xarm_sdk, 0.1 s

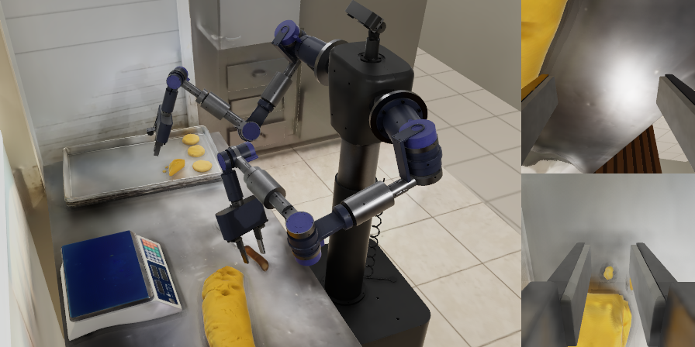R 610 -430 138, 31 -6 -95, -16 -99 1, 22. L 448 273 139, -15 41 -90, -93 -36 -1, 58. Camera 864 1473 1310, -28 -78 -56, -94 34 0
right.set_servo_cartesian([610.2, -429.9, 137.9, 179.7, -18.2, -9.3])
right.set_gripper_position(204)
left.set_servo_cartesian([447.5, 273.2, 139.1, -179.5, 25.9, -68.9])
left.set_gripper_position(548)

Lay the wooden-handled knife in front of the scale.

right.set_servo_cartesian([609.3, -428.9, 135.4, 179.5, -18.2, -9.3])
right.set_gripper_position(191)
left.set_servo_cartesian([460.3, 229.6, 131.3, -177.9, 24.1, -68.7])
left.set_gripper_position(546)
